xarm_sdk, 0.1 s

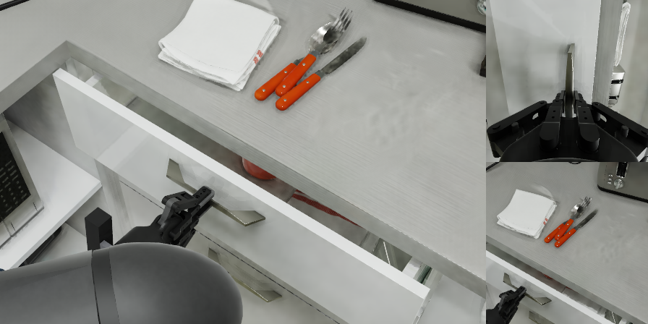R 696 -10 -79, 67 -72 -18, 12 -13 98, 14. Camera 154 32 750, 58 -11 -80, -19 -98 0
arm.set_servo_cartesian([696.1, -9.9, -78.5, 100.3, 0.0, 43.2])
arm.set_gripper_position(136)

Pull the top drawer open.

arm.set_servo_cartesian([680.2, 6.4, -77.5, 100.4, -0.1, 43.1])
arm.set_gripper_position(0)
